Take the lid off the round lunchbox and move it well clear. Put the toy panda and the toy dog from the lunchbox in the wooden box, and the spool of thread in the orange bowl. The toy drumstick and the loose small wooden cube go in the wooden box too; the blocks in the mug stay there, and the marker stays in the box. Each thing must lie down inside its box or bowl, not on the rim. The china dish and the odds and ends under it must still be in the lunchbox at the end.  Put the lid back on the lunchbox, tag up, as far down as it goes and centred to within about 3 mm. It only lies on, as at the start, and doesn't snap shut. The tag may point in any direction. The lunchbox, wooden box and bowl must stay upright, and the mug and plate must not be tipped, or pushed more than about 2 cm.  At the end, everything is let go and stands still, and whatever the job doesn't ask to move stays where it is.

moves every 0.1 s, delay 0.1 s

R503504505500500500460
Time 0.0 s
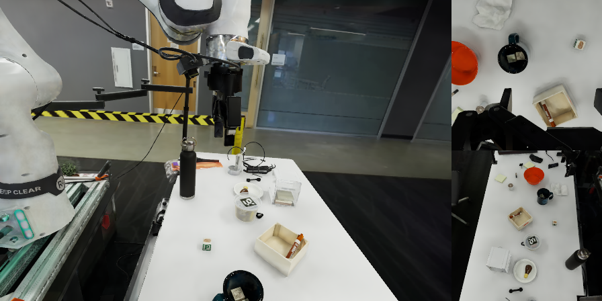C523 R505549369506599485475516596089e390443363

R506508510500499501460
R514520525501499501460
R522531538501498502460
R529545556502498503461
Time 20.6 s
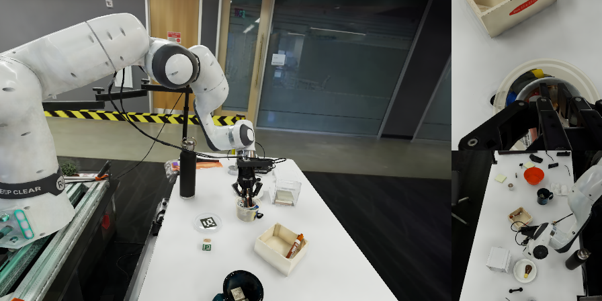C523 R539638435513585449402502478016e461508407

hold
hold
hold
hold
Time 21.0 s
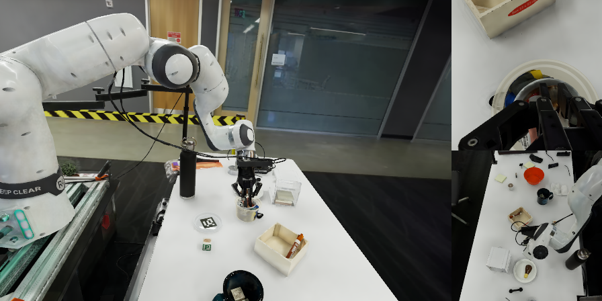C523 R539638435513585448402502479016e461507407

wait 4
R500498499
R500496498
R499490496
R499484494
R498474494502498500490
R497466495503497500490
R498461489508494503490
R500460485512491506490
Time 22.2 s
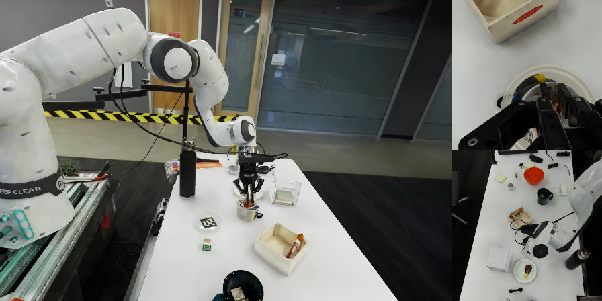C523 R540632435514585449402503479016e461503405

R510466469519487510490
R518473455523484513490
R528482438527481513490
R534489430529479512490
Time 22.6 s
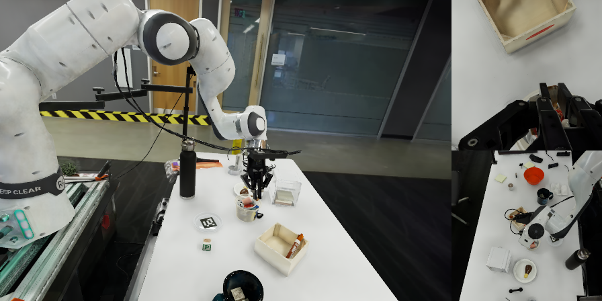C523 R547623426511592463405499469016e463493393

R537498429528479509490
R538505433527479506490
R533517452521483503490
R530529470517486502490
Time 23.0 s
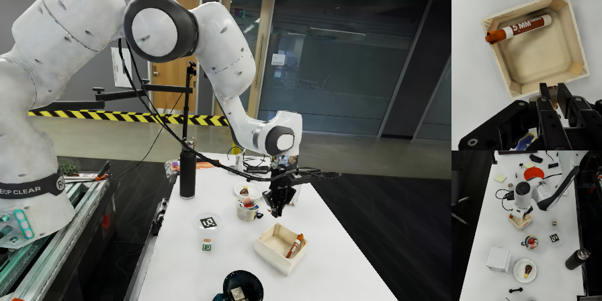C523 R559622399504599488412498453016e468491370

R522544493512490501490
R516554508508493501490
R512556515506495500490
R510554516505496500490
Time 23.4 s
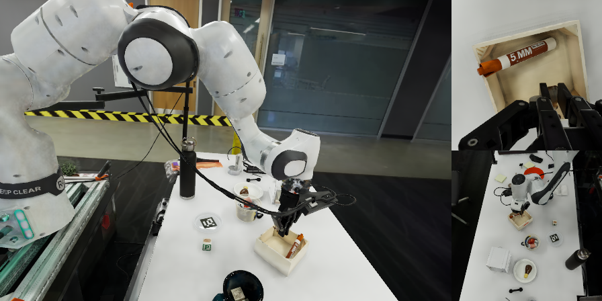C523 R563634391500600497415498447016e472500361

R510544514504497499490
R510535511503497498490
R511525508502497497490
R511519506502497497490
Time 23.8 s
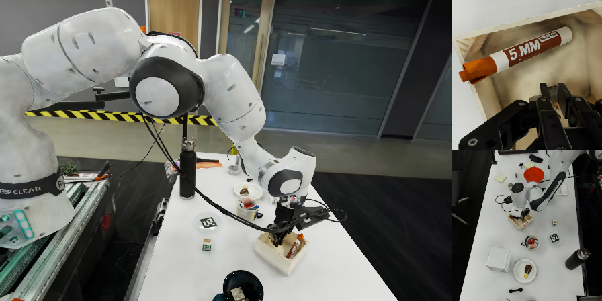C523 R561647394497600499416497446016e475511362

R511513505501497497490
R511509503501497497490
R506505502501497497490
R502503500501497497490
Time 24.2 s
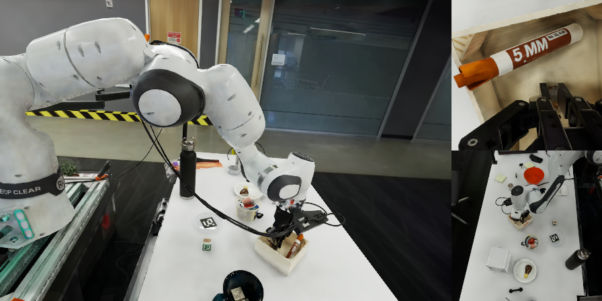C523 R562651396497600499416497446016e475515363

R502502500501497497490
R502501500501497497490
R503501501502497497490
R503501501502497497490
R503501501502497497490
R503501501502497497490
R502500500501498497490
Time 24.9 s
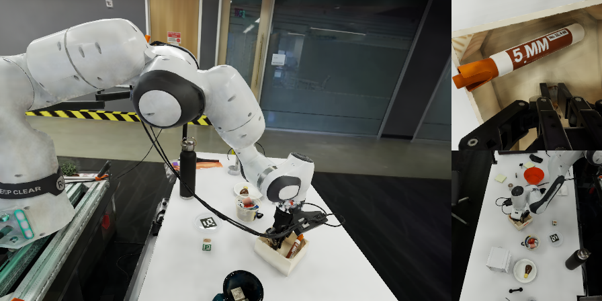C523 R562651396497600500416498446016e475516363

hold
hold
R499499498
R499499498
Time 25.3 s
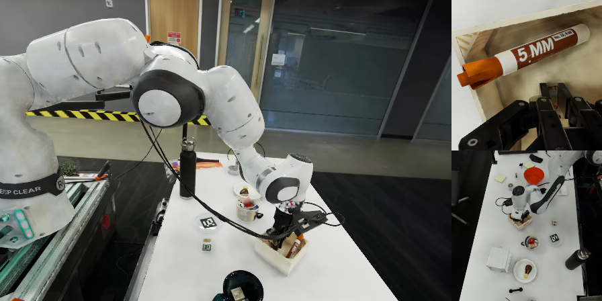C523 R563652396499600501417500445016e475516363

R499499498
R499499498
R499499498
R499499498
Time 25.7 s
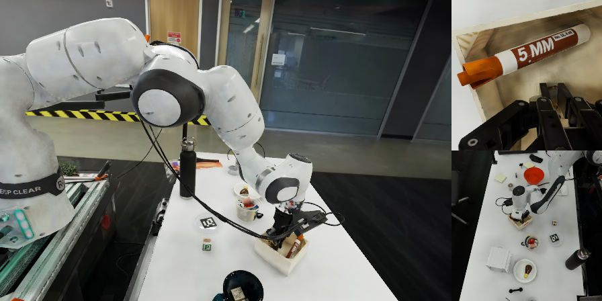C523 R563652396500600501417500444016e475515363

R499499498
R499499498500500501514
R499499499500500501509
R499499499500500501509
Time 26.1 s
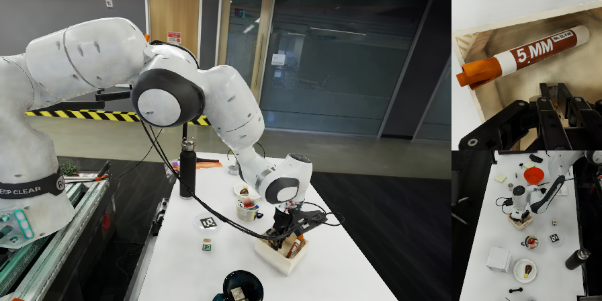C523 R563652396500600501417500444020e475515363

hold
R500495502
R500493502
R499487501
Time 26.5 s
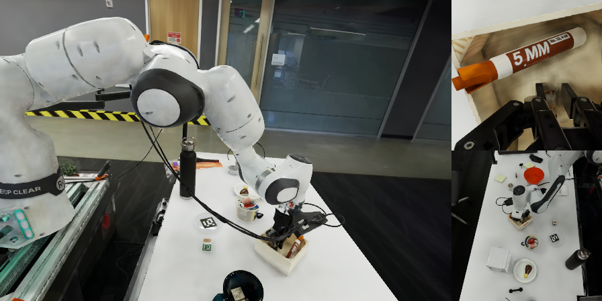C523 R562652395500600500417500445024e475515362

R498481501500500500500
R498472500500500499500
R499464499
R499454499501501498500
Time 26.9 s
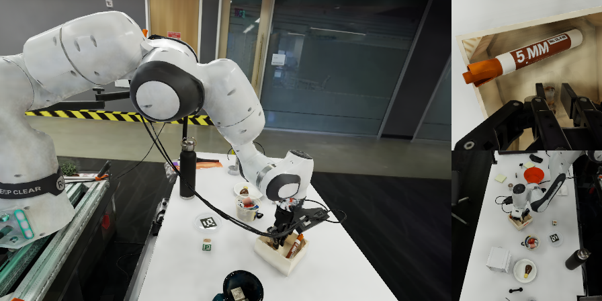C523 R563647395501600500417501444024e475511362

R499446500501503498500
R493446512502512498500
R488448525503521498500
R478459544505535499500
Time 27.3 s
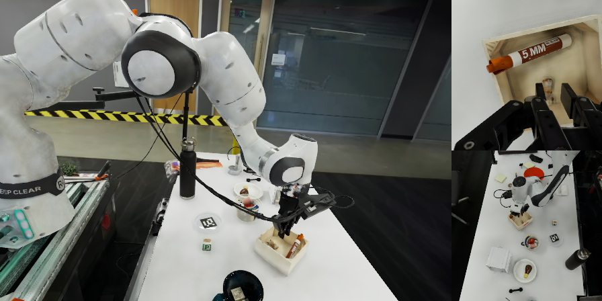C523 R565633394504600500415504448024e472501361

R472468558506545500500
R467480567508555502500
R467488568509562503500
R469494566509566505500
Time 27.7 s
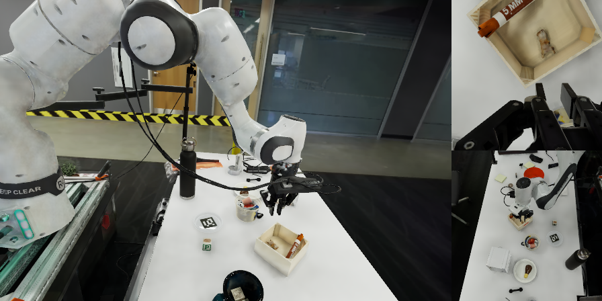C523 R557625411504600504401505491024e469491368

R471497564510569507500
R474501562509567509500
R476504561507565510500
R483510553505558510500
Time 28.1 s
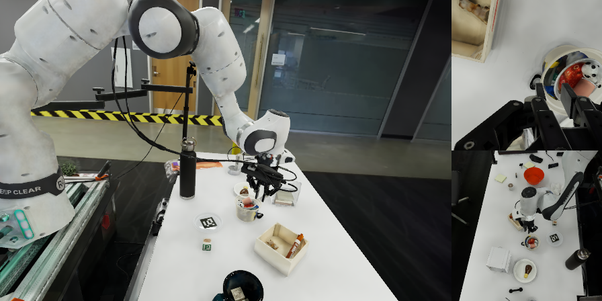C523 R546625432501599512417494556024e466489378

R489515547503552509500
R496518534501540507500
R502522524501529505500
R507520516501518503500
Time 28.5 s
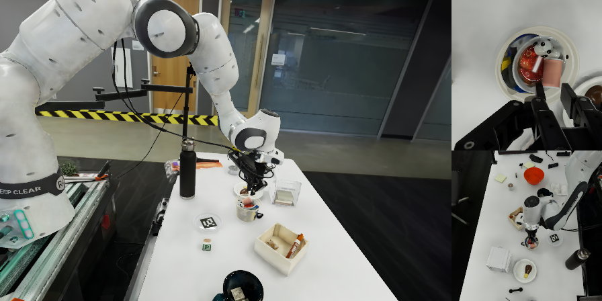C523 R540627444498599514454487588024e464489386

R510518512501511502500
R508513509501506500500
R504510507501504500500
R503507508501503500500
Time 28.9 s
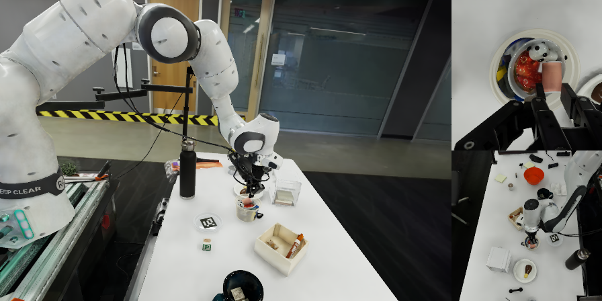C523 R540631444497599514463486592024e465492388

R503506509502503500500
R504505509502503499500
R504505509
R503505509
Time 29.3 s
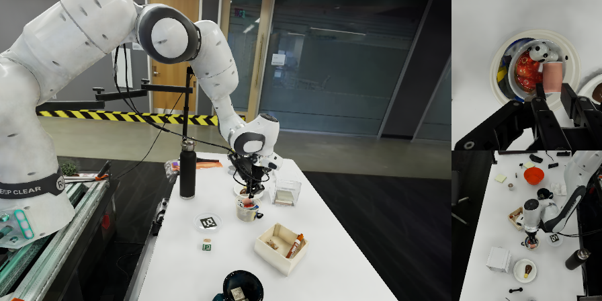C523 R540631444497599514464486592024e465492388

R503505509
R502505508
R503504506
R504503504
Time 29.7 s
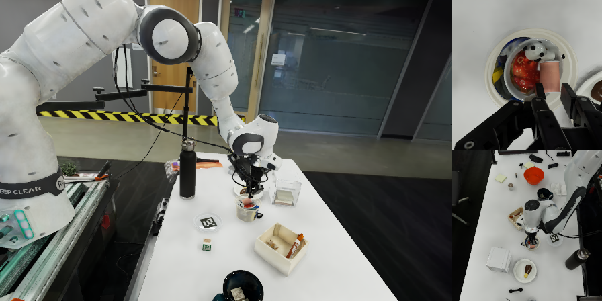C523 R539632446498599515465485593024e465493389

R504501502
R504500501
R502500500
hold
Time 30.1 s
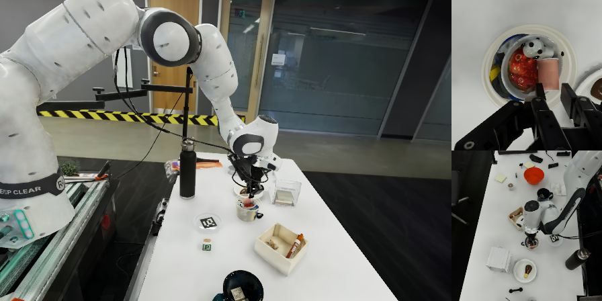C523 R540632446498599516466485593024e465493390

hold
hold
hold
R498502500499499501511
R498504500499498501511
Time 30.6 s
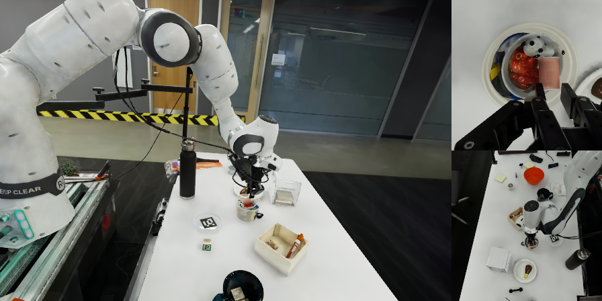C523 R541632446498599516466485593026e465494390

R498508500499497501509
R498511500499497502500
R499512499499496501500
R499511499499496501500
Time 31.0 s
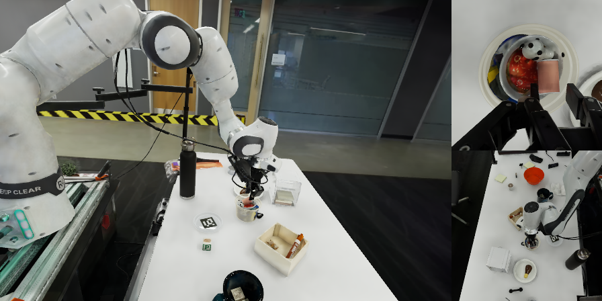C523 R540634447498599516466485593036e465495390

R500509499499496501500
R501508499499497501500
R501507499499497501500
R500507499499497501500
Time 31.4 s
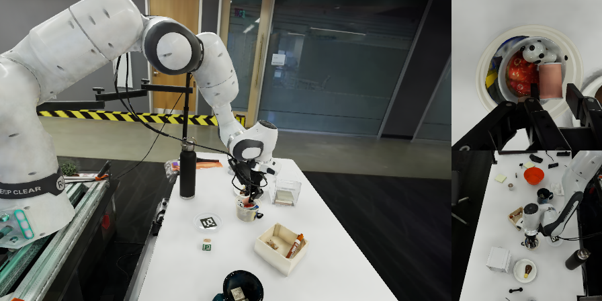C523 R540637447497599516465484593036e466498390

R499506499499497501500
R499506499498497501500
R499506500498497501500
R498506500498497501500
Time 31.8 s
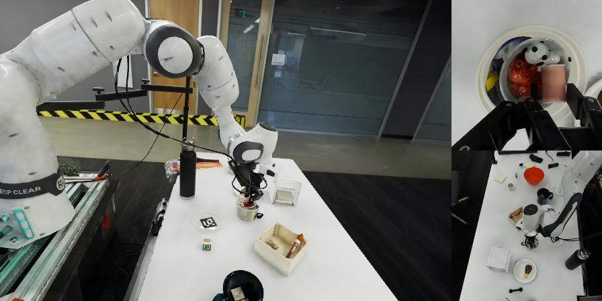C523 R540639447497599515465484593036e467499391

R498506500499497501500
R498505500499497501500
R498503498499497501500
R497502497499497501500
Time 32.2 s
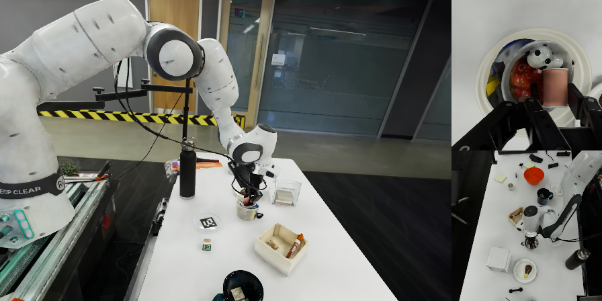C523 R540641448497599515465485592036e467501392

R496501497499497501500
R496501497499497501500
R496501497499497501500
R496501497499497501500
R496501497499497501500
R497501497499497501500
R497501497
R497501498
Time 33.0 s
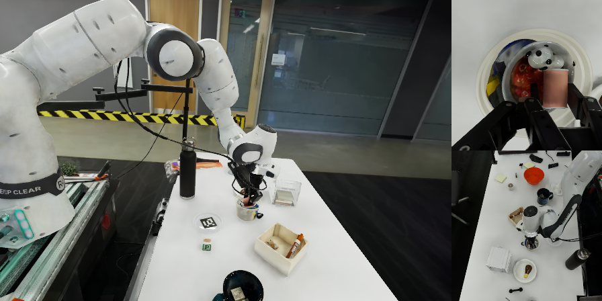C523 R540641448496599515463485592036e467501392

R497501498
R498501499
R498501499500500501464
R499500499500500501464
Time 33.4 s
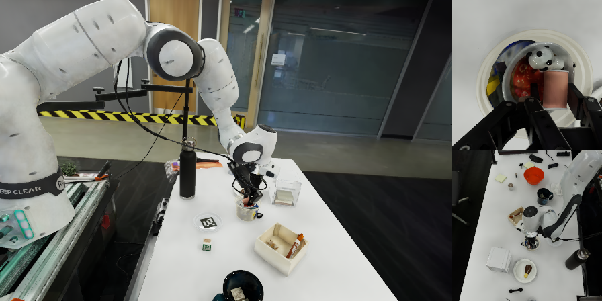C523 R539641447496599514462485592035e467501392

R499500499500501500467
R501500500500501500474
R501500500500501499474
R501500500500501499474
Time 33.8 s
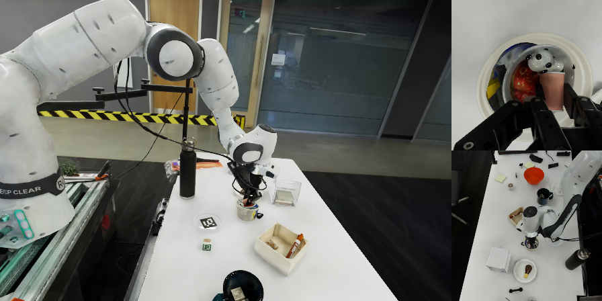C523 R539641447495599514462485592026e467501392

hold
hold
hold
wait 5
R501497500
